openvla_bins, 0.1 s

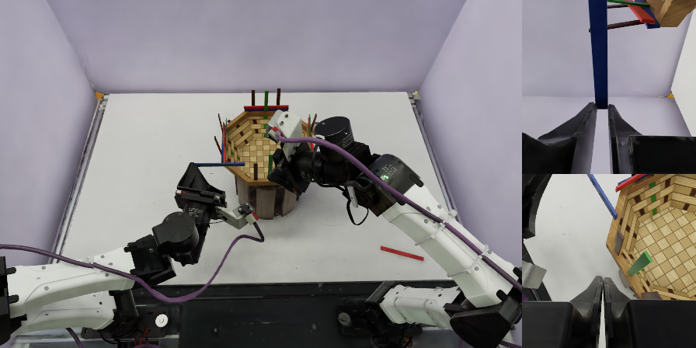R 23 2 725, -77 -8 63, 47 -73 49, 0. L -142 -8 764, 20 -82 53, 0 54 84, 10. Camera 927, 1 -55 -84

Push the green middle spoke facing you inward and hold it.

128 128 128 128 128 128 0 128 128 128 128 128 128 0
